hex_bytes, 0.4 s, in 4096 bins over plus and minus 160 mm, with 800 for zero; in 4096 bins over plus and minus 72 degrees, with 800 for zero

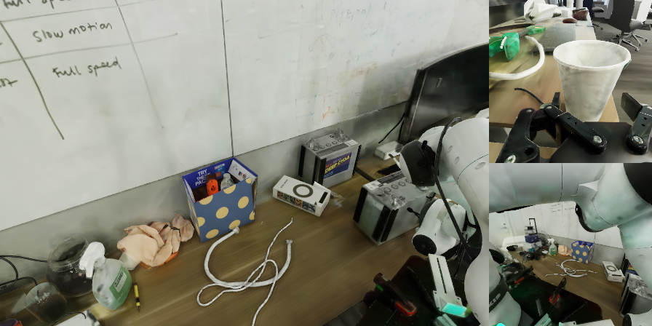R 806 846 708, 81 32 50, 53 -1 -85, 88. Camera 902, -2 59 80, 100 4 0

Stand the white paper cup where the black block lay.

82780186E7FD7FE7FE000
